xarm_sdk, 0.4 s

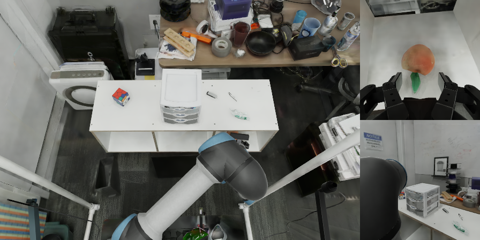R 624 -371 -218, 62 -8 -78, -13 -99 0, 60. Camera 89 -74 1116, 45 1 -89, 0 -100 -1
arm.set_servo_cartesian([623.9, -370.6, -218.3, -180.0, -38.8, -7.7])
arm.set_gripper_position(598)

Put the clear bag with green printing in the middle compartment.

arm.set_servo_cartesian([625.0, -371.2, -216.4, -179.9, -38.8, -7.7])
arm.set_gripper_position(600)
